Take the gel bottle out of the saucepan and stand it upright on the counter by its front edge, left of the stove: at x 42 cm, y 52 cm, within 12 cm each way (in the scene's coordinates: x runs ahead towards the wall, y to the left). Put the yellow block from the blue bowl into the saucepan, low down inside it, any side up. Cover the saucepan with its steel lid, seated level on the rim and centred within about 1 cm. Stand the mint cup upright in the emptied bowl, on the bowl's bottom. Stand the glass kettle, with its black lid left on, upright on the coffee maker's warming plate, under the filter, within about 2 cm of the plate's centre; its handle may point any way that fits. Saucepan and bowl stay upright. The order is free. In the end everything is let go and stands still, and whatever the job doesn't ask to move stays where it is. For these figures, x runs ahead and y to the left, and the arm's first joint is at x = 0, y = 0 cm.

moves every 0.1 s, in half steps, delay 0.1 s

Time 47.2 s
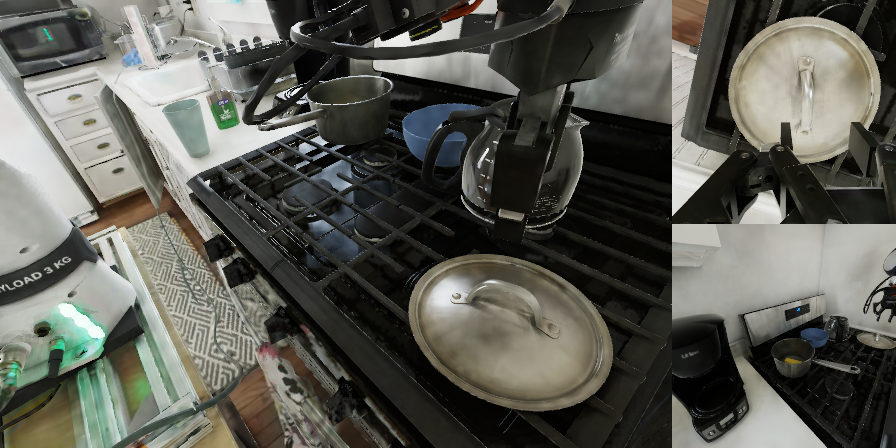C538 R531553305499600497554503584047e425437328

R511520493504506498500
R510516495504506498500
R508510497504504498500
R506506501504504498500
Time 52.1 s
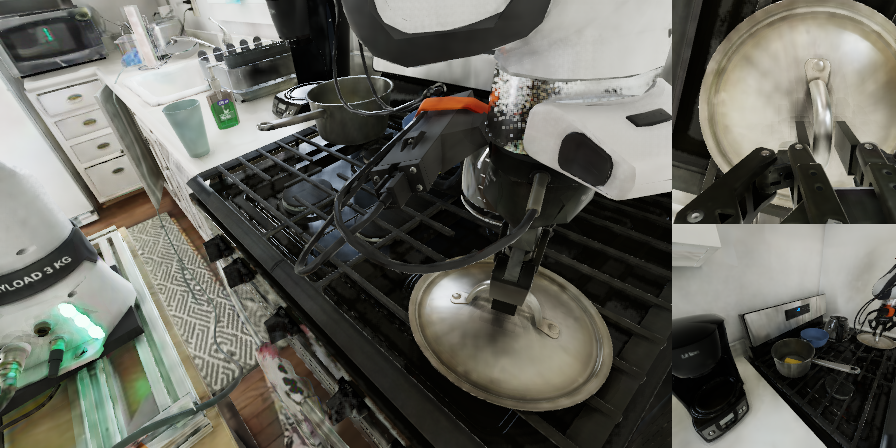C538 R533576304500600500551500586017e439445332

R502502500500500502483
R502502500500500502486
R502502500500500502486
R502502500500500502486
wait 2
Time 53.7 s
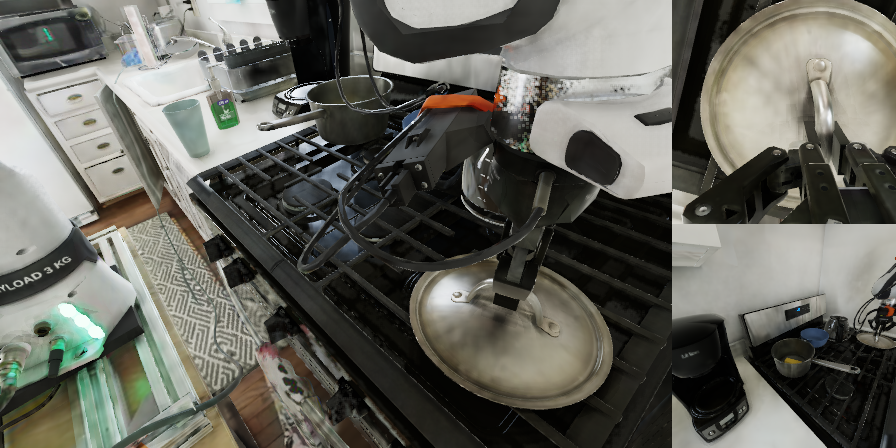C538 R533575305498600500550501586014e437444332

R444416555
R427416566
R414422571
R422440555
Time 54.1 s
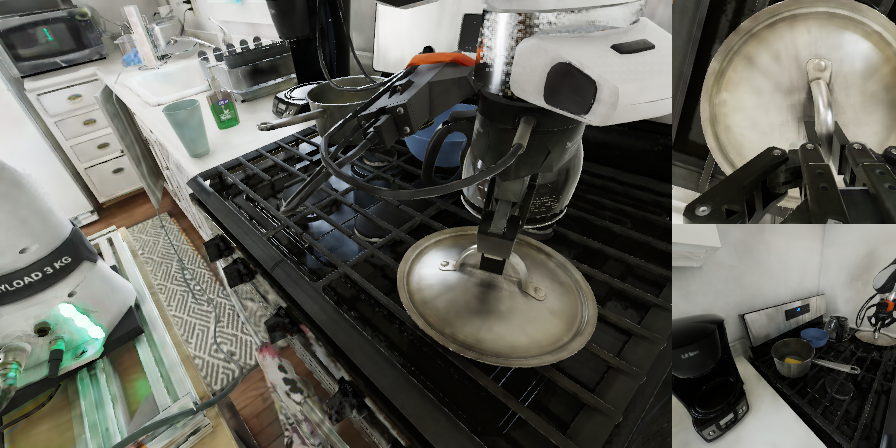C538 R529567313498600499550502587014e430440331

R422444555
R420448557
R417446565
R431452558
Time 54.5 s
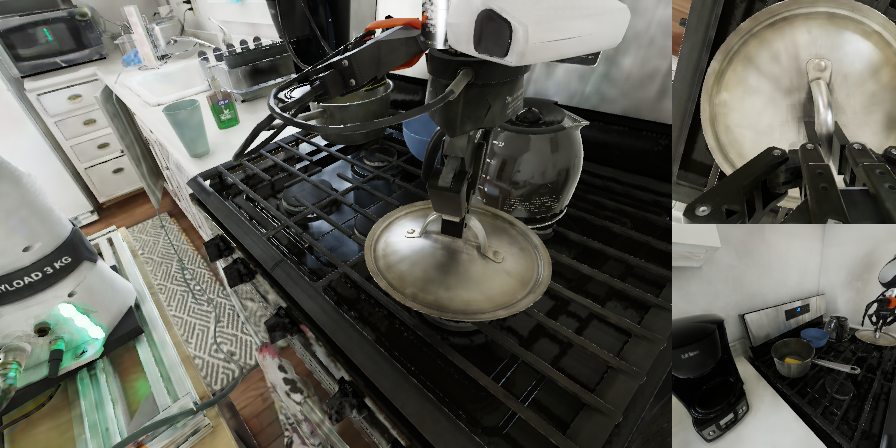C538 R520561321497600499550502586014e419435328

R431452566
R431452568
R426450576
R437456563
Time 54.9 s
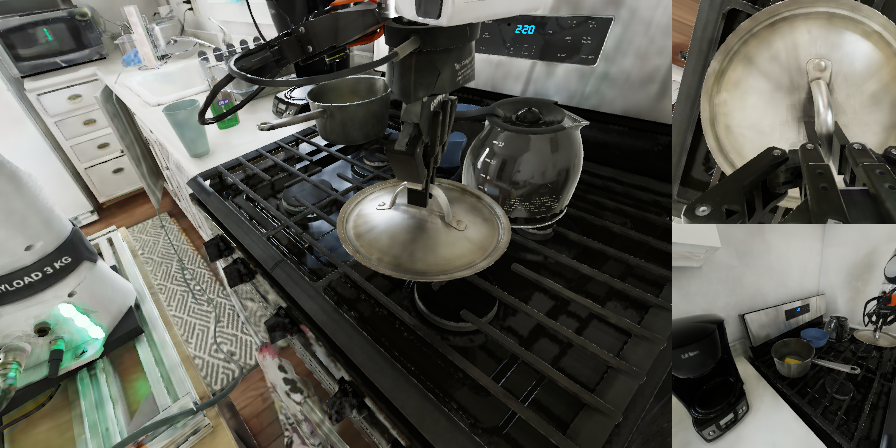C538 R514558329497600499551502586014e412433325

R439456567500500494490
R440456569500502494490
R438456577
R447462565
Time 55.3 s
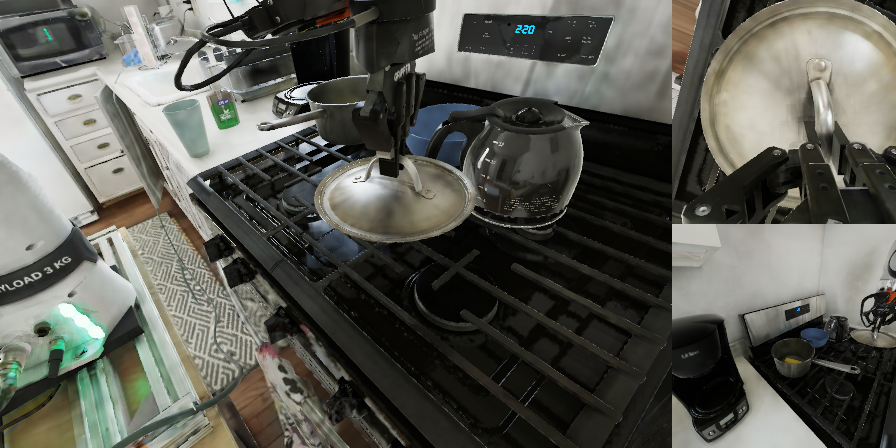C538 R507554340497600499550502586014e405432323

R452464568
R454464572
R455464582
R461468567
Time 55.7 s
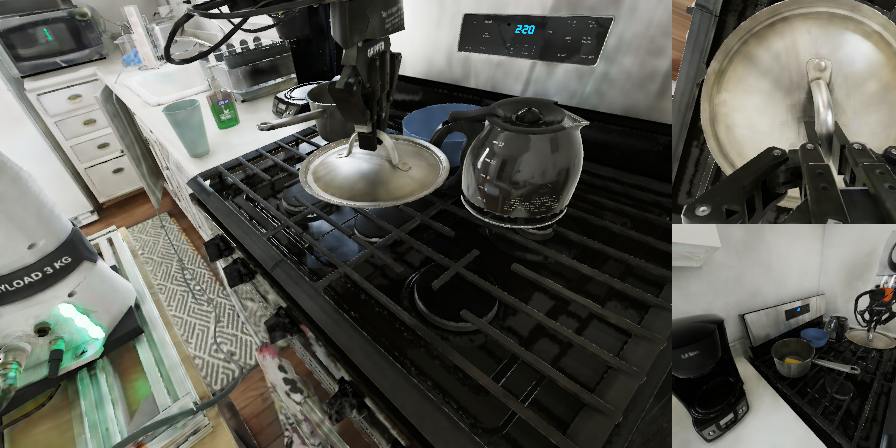C538 R502550352497600499550502586014e400432323

R466470571
R468470573
R471470585
R476470570
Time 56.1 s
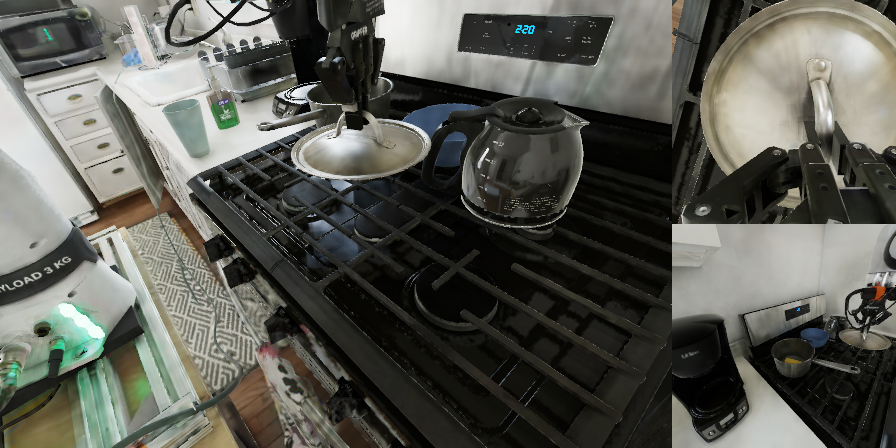C538 R499548363498600498550503587014e399431324

R480470578
R487470583
R490470593
R493476579
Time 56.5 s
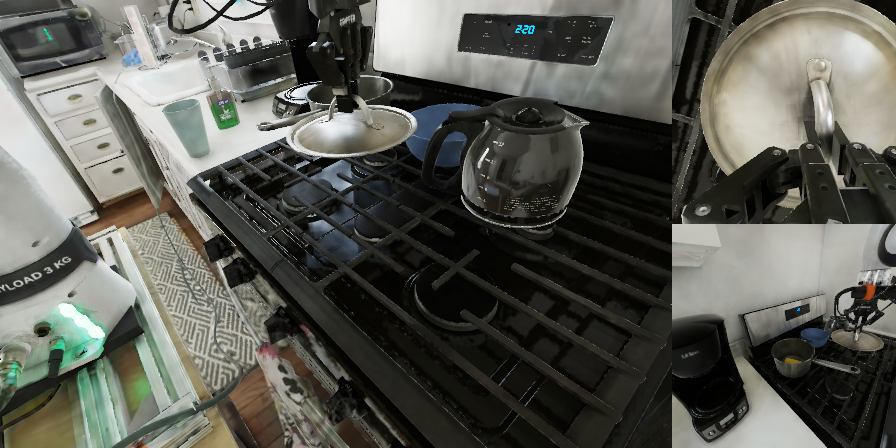C538 R497546373499600499550502587014e399431325

R497482583
R499486586
R502486596
R503488582
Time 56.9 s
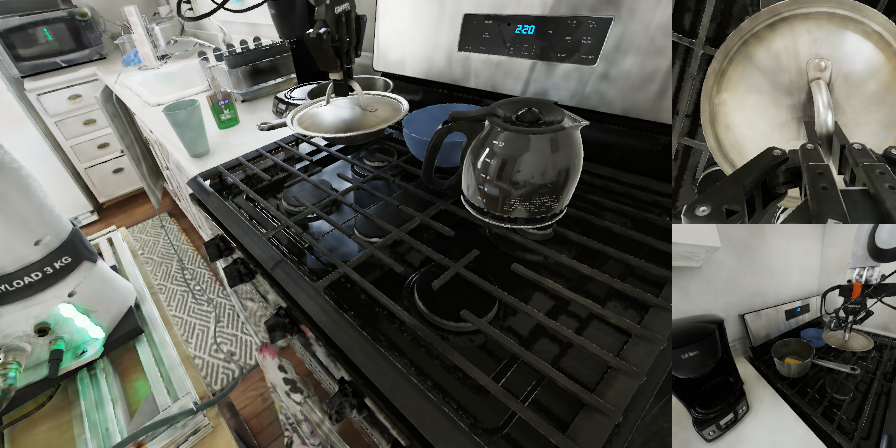C538 R497544385499600499549501587014e402432328

R503488584
R503488588
R504488596
R503488582
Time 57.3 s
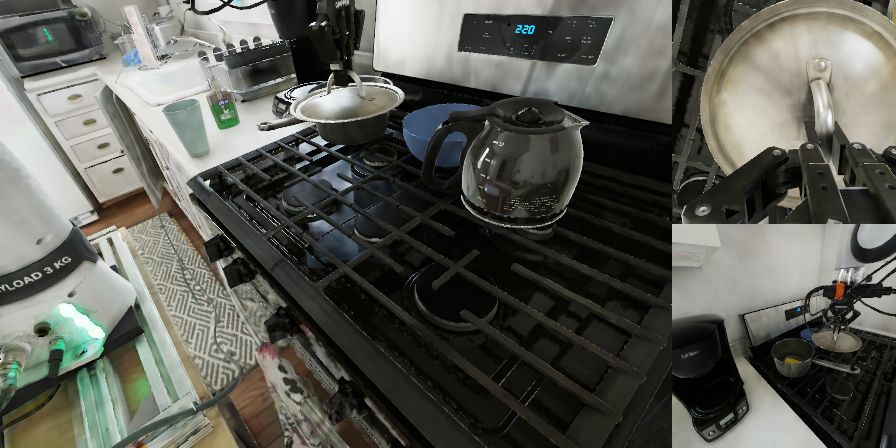C538 R497544397499600499549501587014e406433333

R503490584
R505492588
R504492598
R505492582
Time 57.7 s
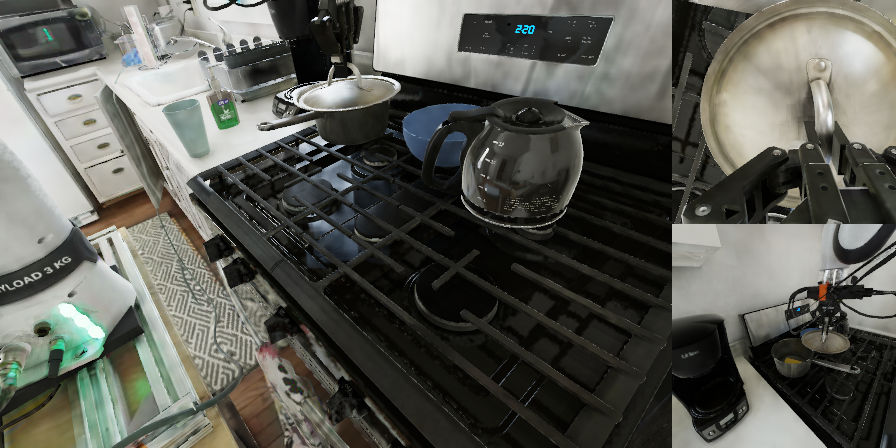C538 R497545409499600499549501587014e410434339

R505494584
R505496588
R506496598
R503494582
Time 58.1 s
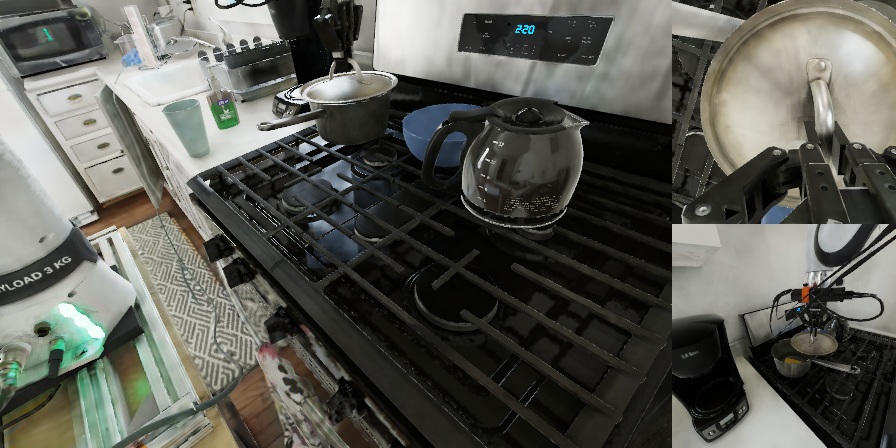C538 R497546420499600499549501587014e415436345

R503500584
R504504578
R504504576
R505500560
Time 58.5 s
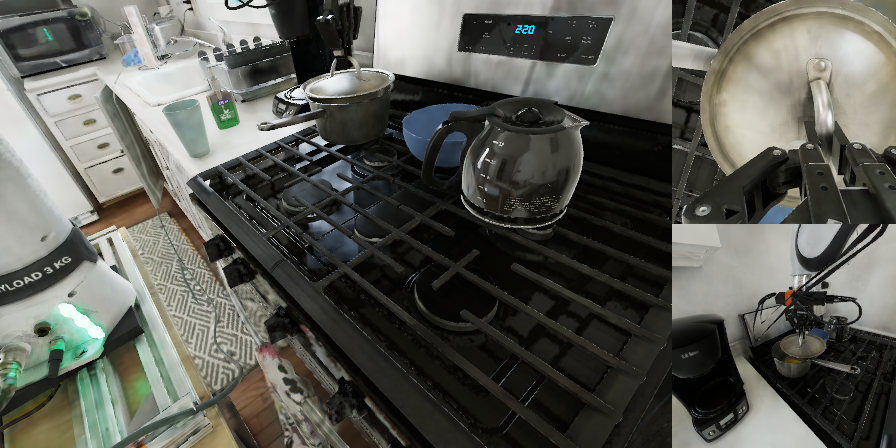C538 R497548432499600499549501587014e419440352

R504504550
R503506540
R502504530
R500506524
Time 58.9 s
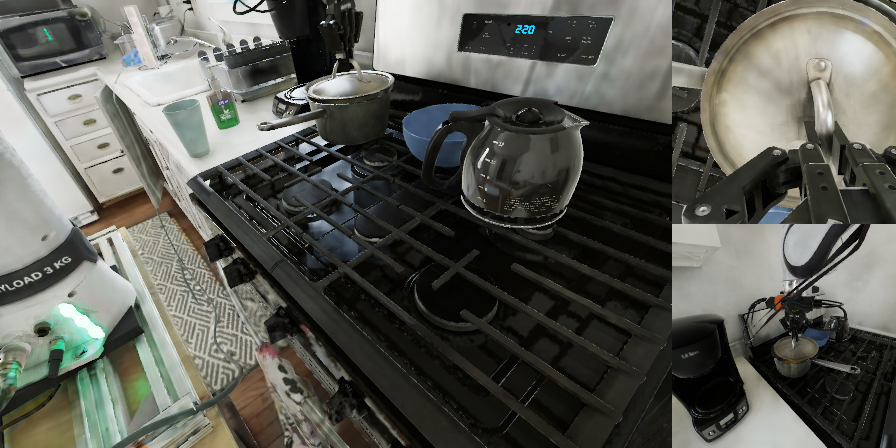C538 R498551437498600499549502587014e422442355

R500506520
R499504516
R499504516504504496490
R501506514504504496490
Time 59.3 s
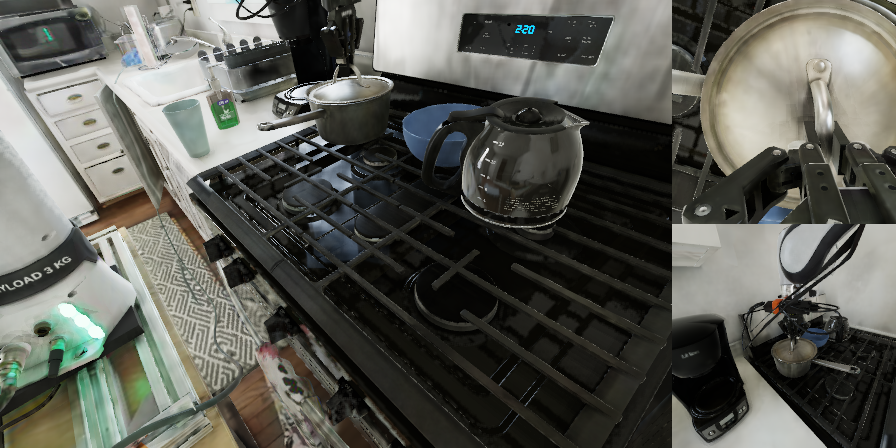C538 R498553438498600498549503587014e423443357

R501512514504504496490
R501514514504504496490
R501512514504504496490
R501512514504504496490
R501512514504504496490
R501512514504504496490
R501512514504504496490
R501512512504504496490
R501512512504504496490
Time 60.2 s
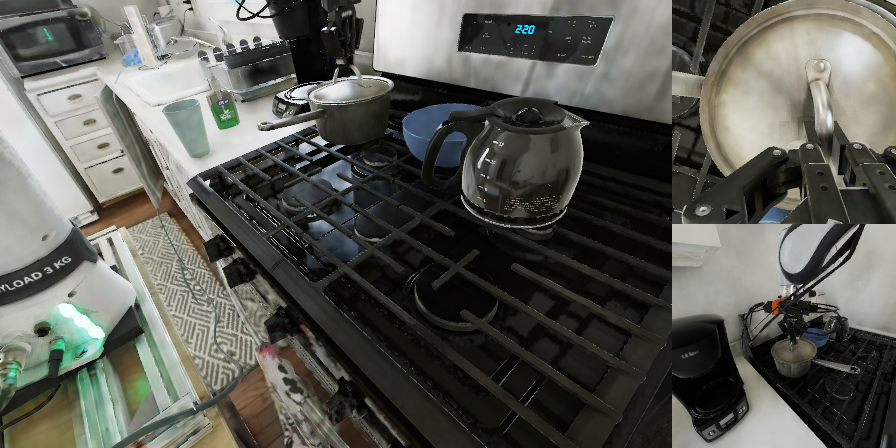C538 R498553438498600498550503587014e423443357

R501512512504504496490
R501506514504504496490
R501498516504504496490
R503494516504504496490
R503490518504504496490
R503490518
R503490518
R503494516
R503496516
R503502514
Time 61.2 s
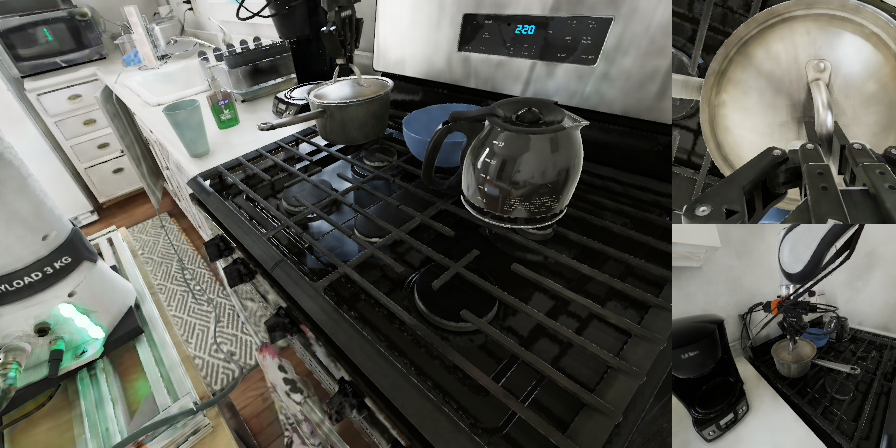C538 R498553439498600498550502587014e423443357

R503506512
R503510512
R503514512
R503514512
R503512512
R503512512
R503512512
R503512512
R503512512
R503512512
R503512512
R503504512
R503494512
R503488512
R503482512
R503484510
R503484508
R504484504
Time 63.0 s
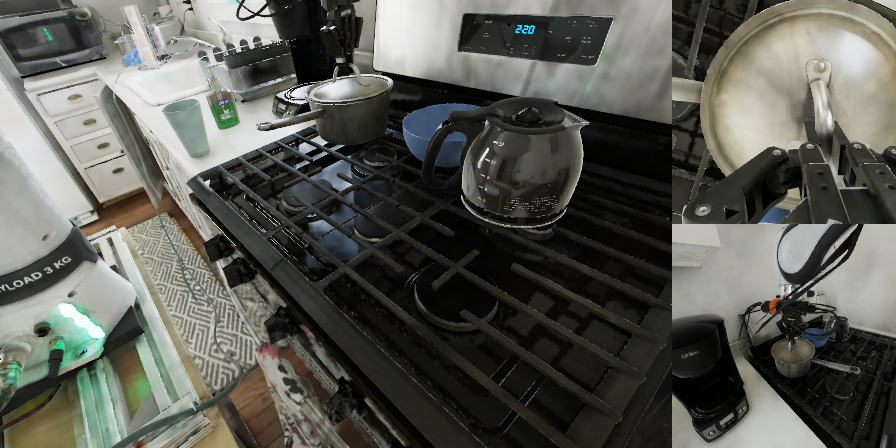C538 R498553440499600499550502587014e423443357

R504486504
R504486504
R502486502
R502488502
R502490500
R500492498
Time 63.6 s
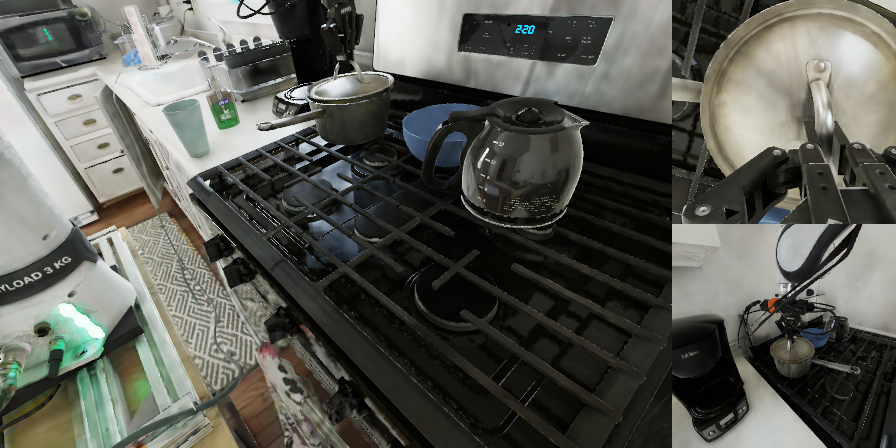C538 R498552441499600499551501586014e423443358

R498494496
R498496496
R496496496
R496496496
R496498496
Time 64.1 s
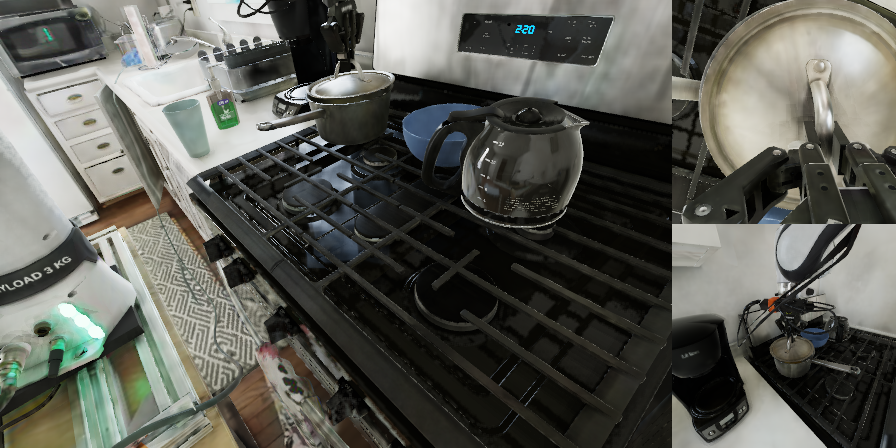C538 R499551441500600500551500586014e422443358

R496500494
R496502494
R496502494
R496502494
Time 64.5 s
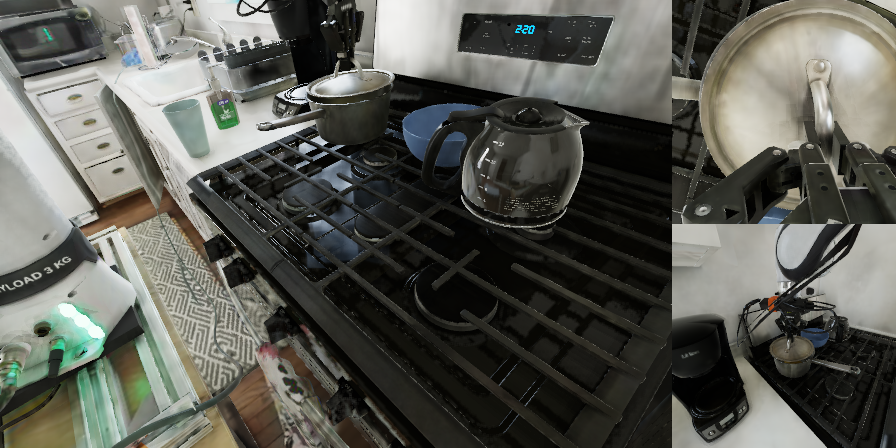C538 R498551440500600500551500586014e422443357

R498502496
hold
hold
hold
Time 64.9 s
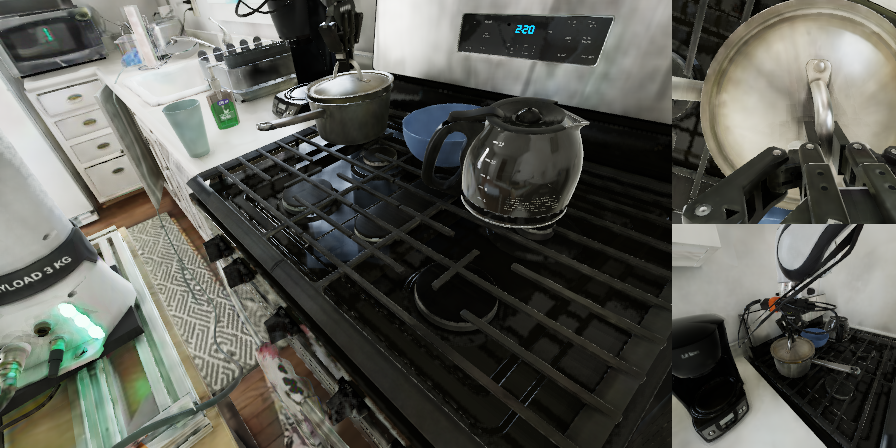C538 R498551440500600499551501586014e422443357

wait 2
R502504502
R500510502
R500514500
R500518500
R502518502
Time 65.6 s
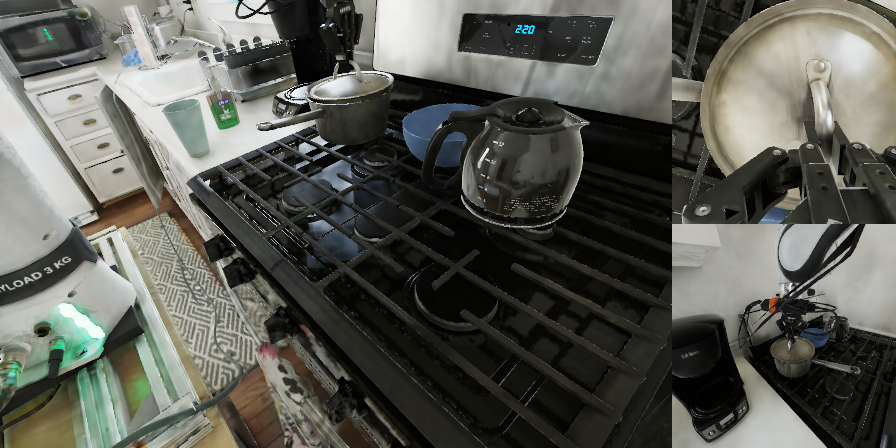C538 R498552440500600500551500586014e422443357

R502516504
R504514504
R504514506
R504512506
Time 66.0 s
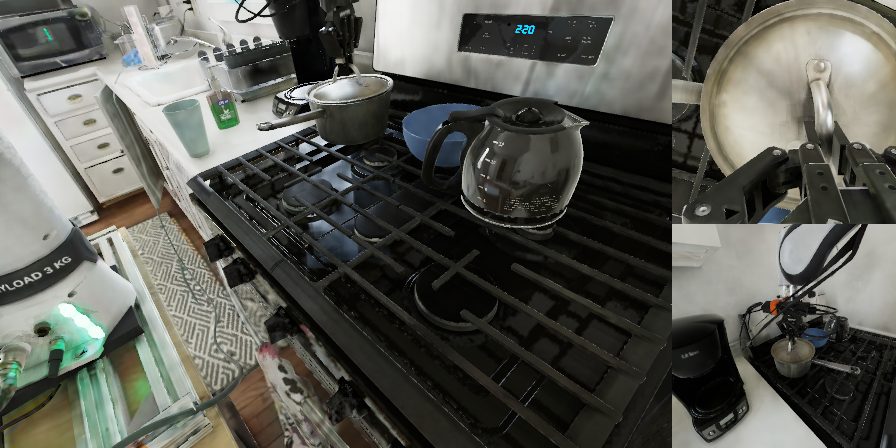C538 R498553439500600500551500586014e422443357

R504512506
R504510506
R504510506
R504510506
R504510506
R504510506
R504510506
R504510506
R502506506
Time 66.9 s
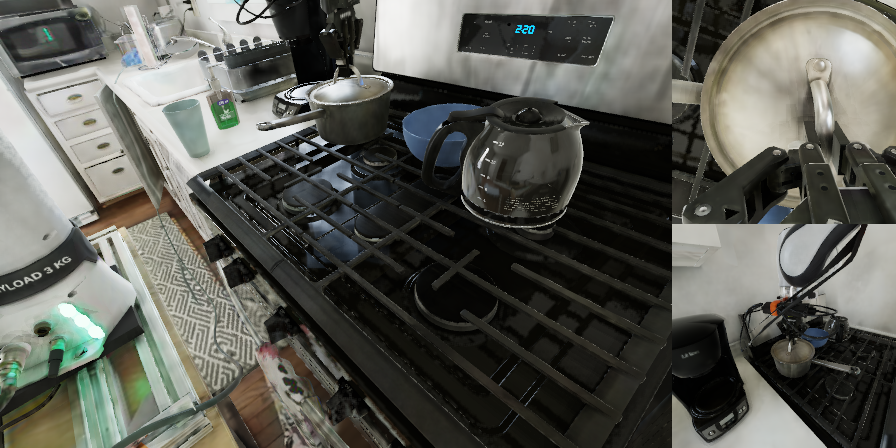C538 R498554439500600500551500586014e422443357

R502506506
R502506506498500500518
R502506506498500500518
R502506506498500500518
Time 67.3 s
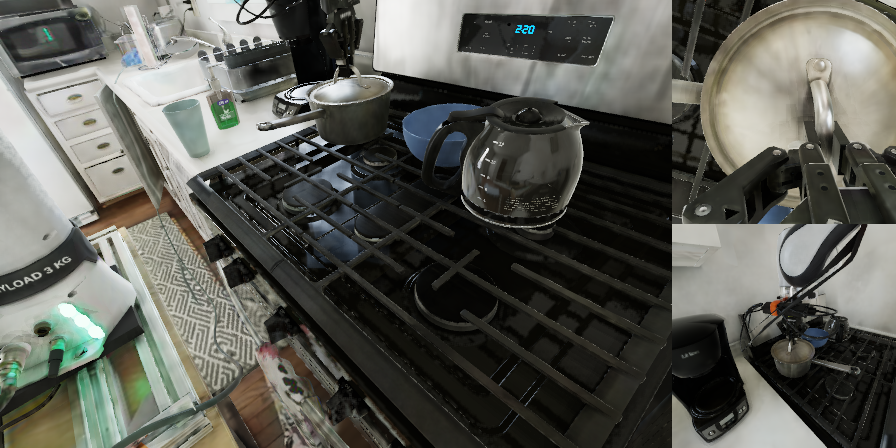C538 R498554439500600500551500586022e423443358

R502504504498500500511
hold
R502492500
R500492498
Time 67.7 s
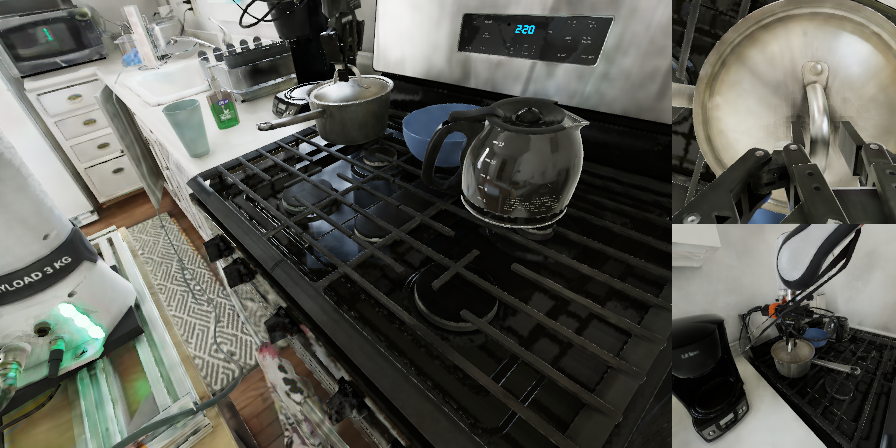C538 R498556441500600499551501586033e423444359

R498492496
R496496494
R495496492
R495498492
R495498492
R495498492
R495498492
R496474494
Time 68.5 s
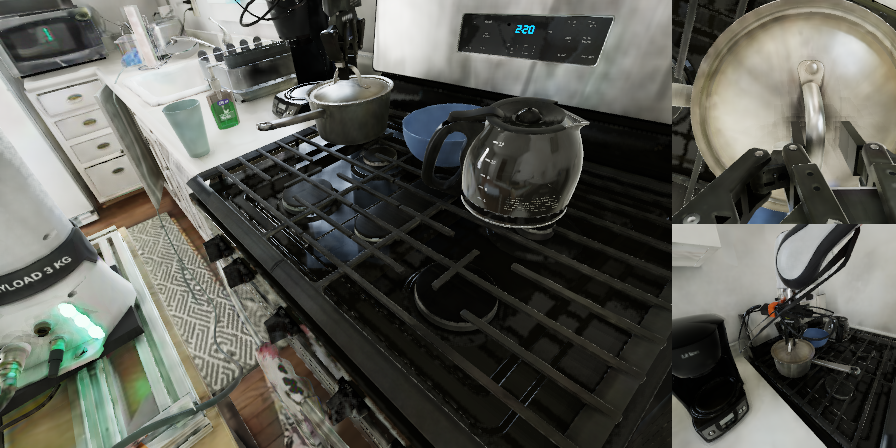C538 R498555441500600499551501586033e423444358

R494450497500500502500
R480440502502500504500
R469438509504502506500
R441454519509506513500
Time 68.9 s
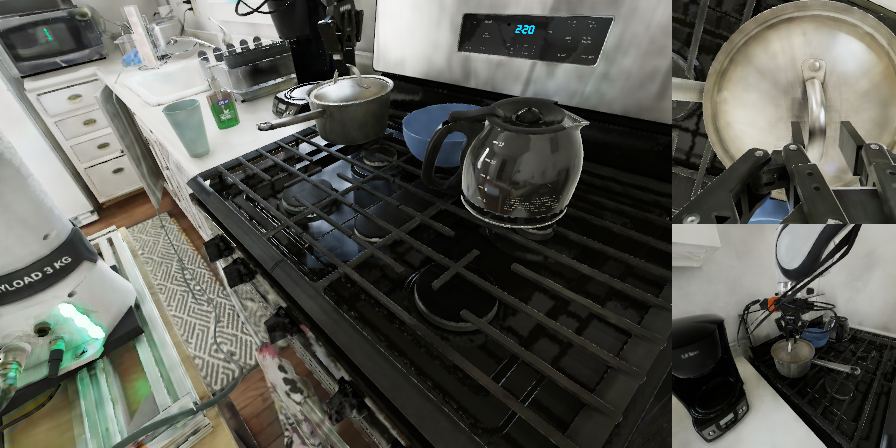C538 R496548440498600499552502586033e421442357

R418468527512508519500
R422484527512508519500
R415494521514508521500
R407502518514510523500
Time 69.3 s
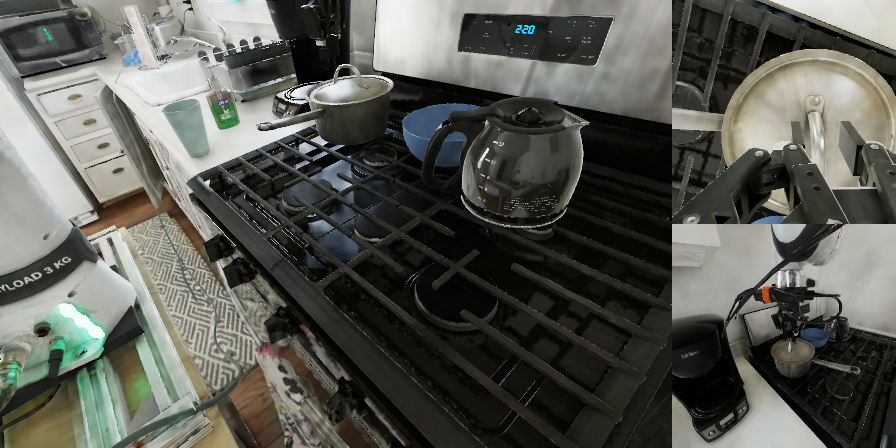C538 R486544445490599504554502584033e418440355

R399504516514512523500
R395504513514512523500
R393504513516514525500
R395506511516514523500
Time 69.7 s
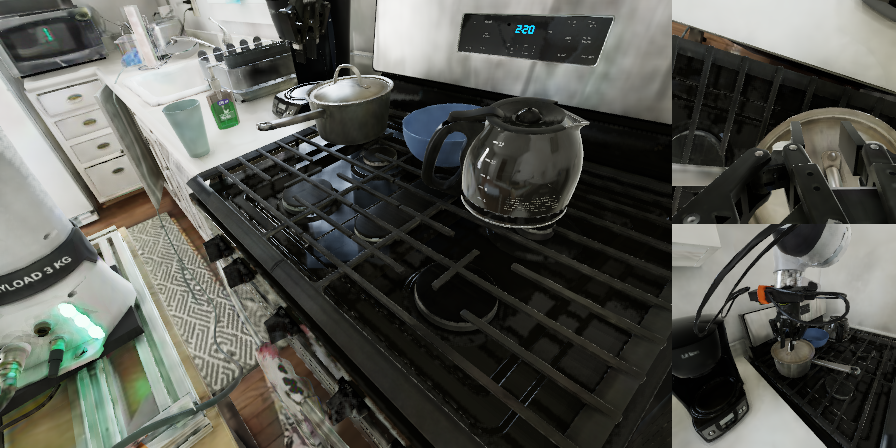C538 R471545448478597510558505581033e415439353

R396510507516516523500
R398512506516516521500
R402514506518516521500
R404516508518518519500
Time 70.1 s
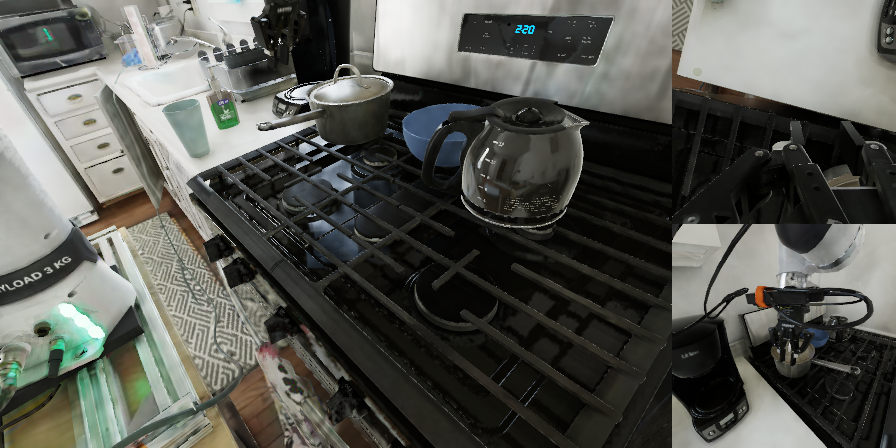C538 R457547449467593515561509579033e412437350

R406516506519516516500
R408516506519516516500
R410516503519516514500
R412514503521516514500
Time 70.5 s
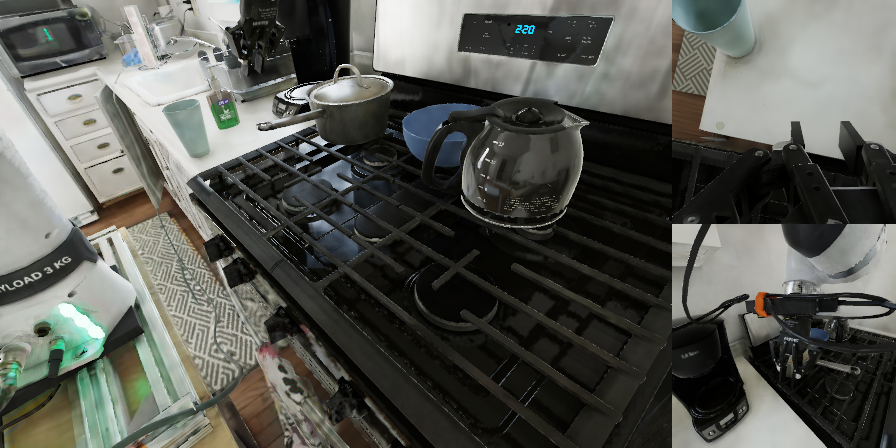C538 R441549451458588522565512575033e409436348

R414514503521514514500
R414512501521514512500
R414510501521514512500
R416510501519516510500
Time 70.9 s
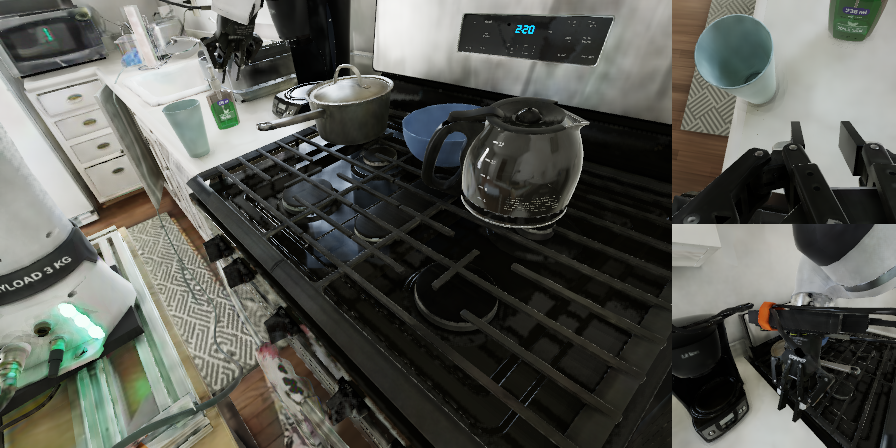C538 R426551452450581531568514572033e405434345

R446506499514512505500
R456506500514512503500
R462506501514512503500
R464506503514512503500
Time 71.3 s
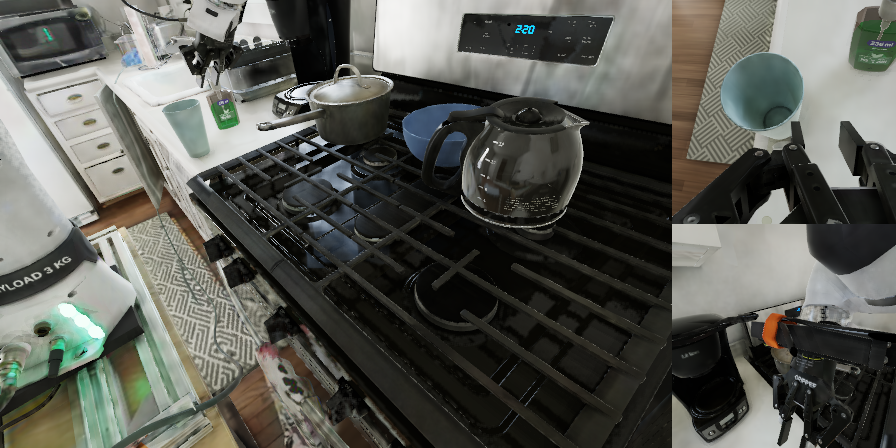C538 R415551453446575537569515570033e402433343

R468510503512512501500
R480508502510510497500
R488510503510510495500
R496512504508508495500
